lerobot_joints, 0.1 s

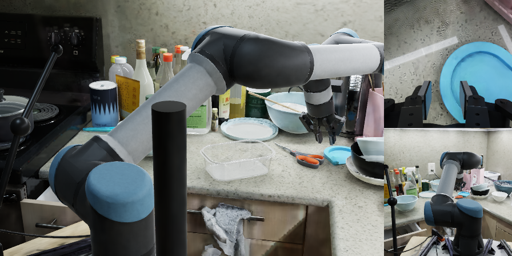R joints -184 -28 35 60 87 -198, 777 88 54, 40 1 -92, 24 -97 9, 29. Camera -443 -673 631, 63 69 -37, 74 -67 0
{"j1.pos": -184.2, "j2.pos": -28.4, "j3.pos": 34.6, "j4.pos": 60.5, "j5.pos": 87.5, "j6.pos": -198.3, "grip.pos": 34}

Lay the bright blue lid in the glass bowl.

{"j1.pos": -184.0, "j2.pos": -25.2, "j3.pos": 31.7, "j4.pos": 59.9, "j5.pos": 87.6, "j6.pos": -198.0, "grip.pos": 34}
